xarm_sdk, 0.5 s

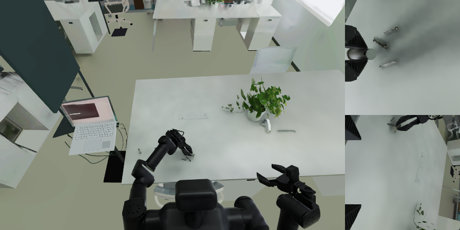R 272 -449 272, 75 31 -59, 39 -92 0, 108. L 499 -60 51, -30 -55 -78, 88 -47 0, 19. Camera -95 66 1234, 64 0 -77, -4 -100 -3
right.set_servo_cartesian([271.7, -448.5, 271.5, 179.6, -54.1, 23.3])
right.set_gripper_position(850)
left.set_servo_cartesian([499.3, -60.1, 51.1, 179.8, 38.7, 61.6])
left.set_gripper_position(152)

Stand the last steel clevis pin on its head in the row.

left.set_servo_cartesian([500.7, -58.1, 57.6, 179.3, 38.4, 61.3])
left.set_gripper_position(0)
